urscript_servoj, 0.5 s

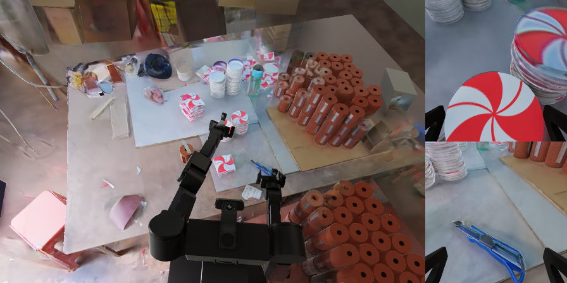R joints 5 6 -1 -106 -6 -1 33, 438 -241 101, 93 -2 -37, -2 -100 0, 99. L joints 56 7 -28 26 19 2 -26, 726 18 107, 78 -23 -59, -29 -96 -1, 99. Camera -179 50 1384, 53 2 -85, 6 -100 2
servoj([0.0831, 0.0983, -0.0253, -1.8424, -0.0981, -0.0196, 0.5692]) # right
rq_move(2) # right
servoj([0.9705, 0.1185, -0.4884, 0.4507, 0.3401, 0.0289, -0.4528]) # left
rq_move(2) # left

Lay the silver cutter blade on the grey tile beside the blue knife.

servoj([0.9601, 0.1094, -0.4838, 0.4782, 0.3410, 0.0212, -0.3433]) # left
rq_move(0) # left
